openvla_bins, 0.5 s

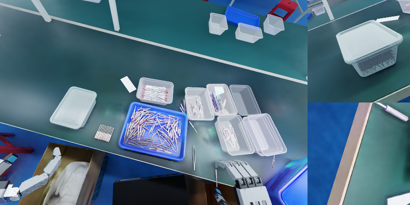R 297 357 547, -16 28 95, -48 82 -32, 75, tips -101 -53 143, -122 -144 145, -94 -160 142, -67 -177 139. L -462 196 441, -10 -70 71, 99 -3 11, 107, tips -104 45 145, -136 173 142, -106 187 141, -75 199 139. Camera 631, 10 -42 -90

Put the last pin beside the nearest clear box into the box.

128 129 131 128 128 128 141 128 128 128 128 128 128 128 128 128 128 128 128 128 128 128 128 128 128 191 128 128 128 128 128 128 128 128 128 128 128 128
